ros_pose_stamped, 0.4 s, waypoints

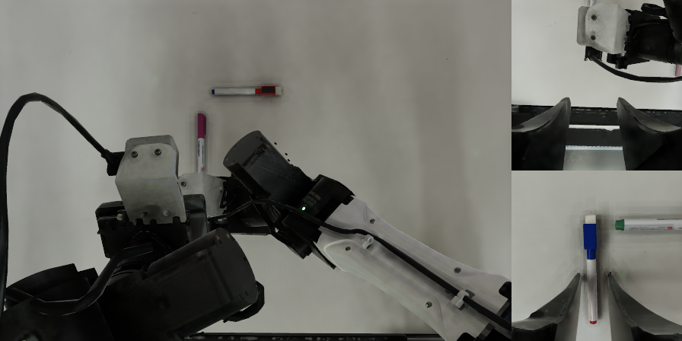R 231 25 21, 0 64 -77, 100 1 0, 24. L 170 74 224, 50 0 -87, 9 -99 6, 44. Camera 163 -14 736, 18 0 -98, 1 -100 0
right_pose: {position: {x: 0.2309, y: 0.0249, z: 0.0213}, orientation: {x: -0.661, y: -0.668, z: -0.242, w: 0.241}}
right_gripper: {position: 0.0236}
left_pose: {position: {x: 0.1701, y: 0.0743, z: 0.2241}, orientation: {x: 0.965, y: 0.050, z: 0.259, w: 0.015}}
left_gripper: {position: 0.0441}

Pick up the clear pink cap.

right_pose: {position: {x: 0.2216, y: -0.0115, z: 0.0636}, orientation: {x: -0.642, y: -0.703, z: -0.219, w: 0.215}}
right_gripper: {position: 0.0245}
left_pose: {position: {x: 0.1655, y: 0.0863, z: 0.2186}, orientation: {x: 0.969, y: 0.050, z: 0.243, w: -0.012}}
left_gripper: {position: 0.0442}
